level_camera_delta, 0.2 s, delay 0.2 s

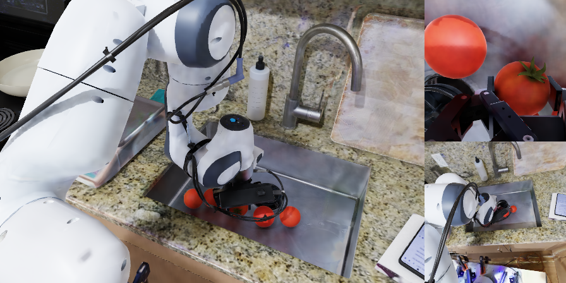R 78 801 670, 8 99 11, -99 10 -13, 58. Camera 825, 0 63 77, 100 0 0

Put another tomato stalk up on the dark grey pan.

R498500498500500500458
